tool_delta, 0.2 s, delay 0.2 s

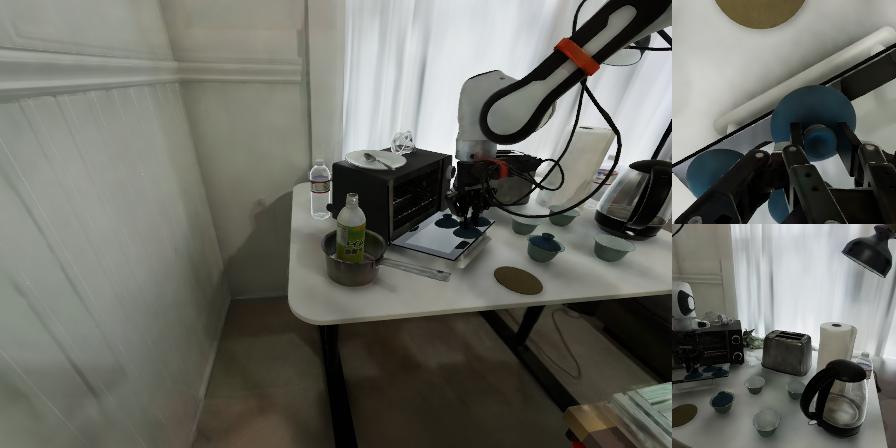R 350 340 628, 13 99 -9, -96 10 -27, 27. Camera 433, 1 48 88, 100 -1 0

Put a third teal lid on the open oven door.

R487503507500498501473
